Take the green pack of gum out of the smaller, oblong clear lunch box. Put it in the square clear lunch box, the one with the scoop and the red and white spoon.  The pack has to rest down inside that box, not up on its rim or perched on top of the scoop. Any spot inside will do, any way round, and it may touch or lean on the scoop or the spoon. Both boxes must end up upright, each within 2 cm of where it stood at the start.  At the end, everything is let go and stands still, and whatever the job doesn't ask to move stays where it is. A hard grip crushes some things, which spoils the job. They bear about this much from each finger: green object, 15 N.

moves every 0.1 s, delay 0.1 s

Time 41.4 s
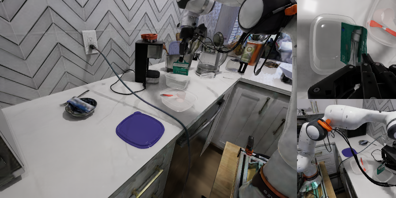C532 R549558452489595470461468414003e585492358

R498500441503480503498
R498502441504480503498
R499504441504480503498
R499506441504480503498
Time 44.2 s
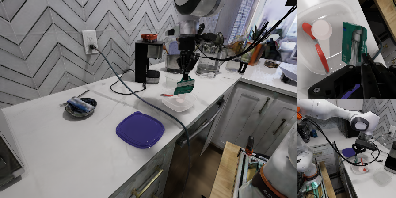C532 R544563400509596475528473408003e601474318

R501501497
hold
hold
hold
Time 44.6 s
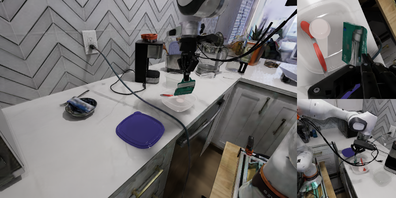C532 R544563398508597476529475408003e602474316

R499500502
R499500502
R499500502
R499500501
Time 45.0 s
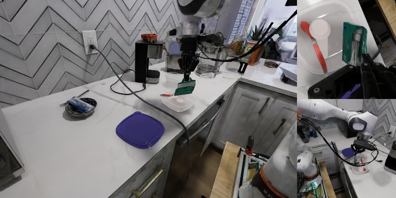C532 R545563399508597476529474408003e602474316

R498500501
R498500501
R498500501
R499500502
R499500502
R499499502
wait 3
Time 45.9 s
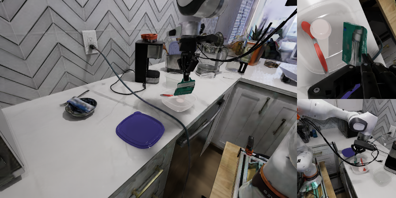C532 R544563399508597476528475408003e602474317

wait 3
R501509498
R501517498499499500498
R502531498
R502541498
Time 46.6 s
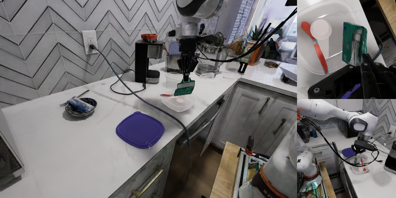C532 R544566399509596475529474408003e601474318

R502546498499499501498
R502545497
R501532497
R500527496
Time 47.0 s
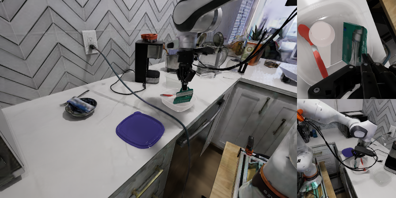C532 R545578400510596474529472409003e599475321

R500523496
R500518495
R500518494
R500517494
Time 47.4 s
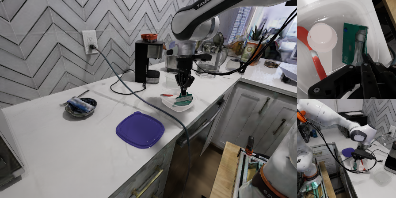C532 R545583399509596474529472409003e598475322

R500517494
R500515494
R500514494
R499513494
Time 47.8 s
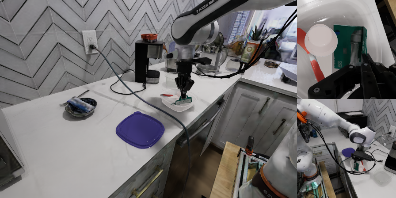C532 R546587399509596474529472409003e597475323

R499513494
R499513494
R499510495
R499508495
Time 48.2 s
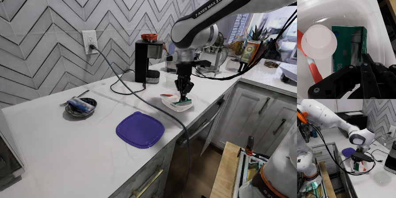C532 R546590398509596474529472409003e597475323

R499505496
R499504496
R499504496
R499504496
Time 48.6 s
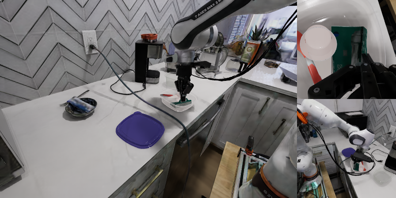C532 R546590398509596474529472409003e597475323

R500503496
R500501496
R501499497
R501497498
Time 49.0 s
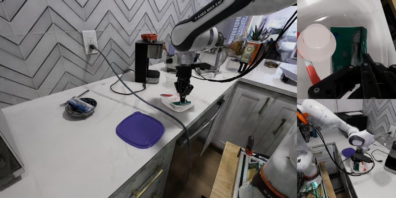C532 R545592398508596474530473409003e597475323

R501497499
R501497499
hold
hold
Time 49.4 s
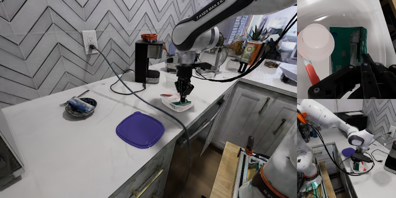C532 R546591397508596474530473408003e598475322

hold
R500501500500500499520
R500501501500500499520
R500501501500500499518
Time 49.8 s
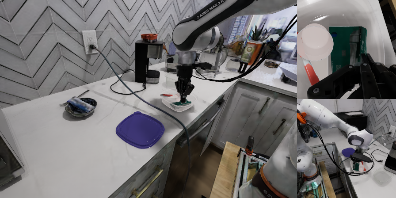C532 R546591397508596474530473408014e598475322

R500501501500500499508
hold
hold
hold
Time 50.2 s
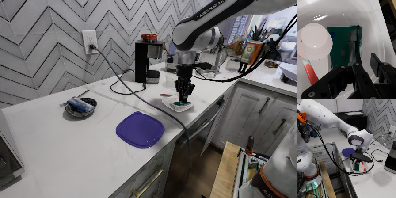C532 R546591397508596474530473408023e598475322

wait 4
R499492503
R499483506
R498464507
R499448507
R501436505
R503429502
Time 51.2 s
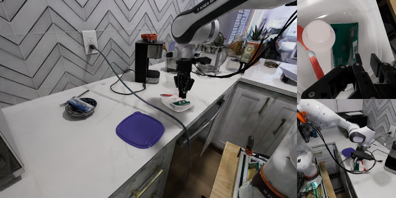C532 R544581399508596474530473409023e599475321

R504439500
R505451499
R505471499
R505485499
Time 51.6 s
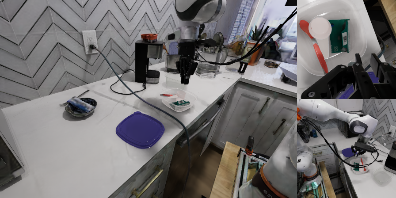C532 R544565399507597475530474408023e601474318

R505494499
R505496499
R504496500
R502497500
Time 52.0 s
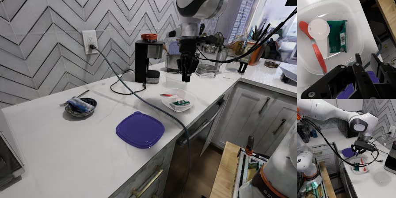C532 R545564399508596474530473408023e602474317

R501498500
hold
hold
hold
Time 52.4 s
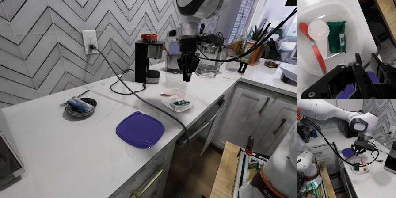C532 R545564399509596474530473408023e602474317

hold
hold
hold
hold
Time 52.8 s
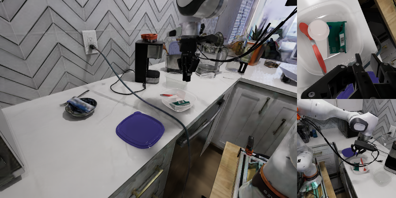C532 R545564399509596474530473408023e602474317

hold
hold
hold
hold
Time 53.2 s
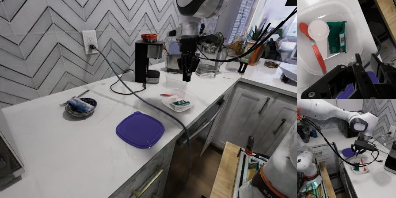C532 R545564399509596474530473408023e602474317

hold
hold
hold
hold
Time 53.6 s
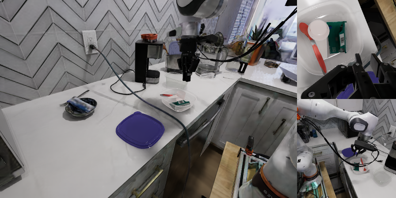C532 R545564399509596474530473408023e602474317

done
